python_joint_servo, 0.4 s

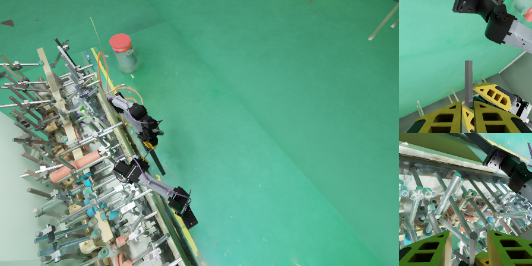R joints 110 56 72 -73 23 -103, -12 -84 1168, 20 60 -77, -48 74 46, 26. L joints -59 86 90 -69 44 -85, 66 -27 1182, -44 -62 -65, 39 -78 49, 6. Camera 8 502 2270, -25 -41 -88, -85 53 0
right.servo_j([1.912, 0.986, 1.260, -1.269, 0.396, -1.798])
right.gripper.move(0.026)
left.servo_j([-1.035, 1.501, 1.579, -1.206, 0.765, -1.476])
left.gripper.move(0.006)

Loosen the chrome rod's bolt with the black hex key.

right.servo_j([1.907, 0.985, 1.247, -1.245, 0.385, -1.810])
left.gripper.move(0.000)
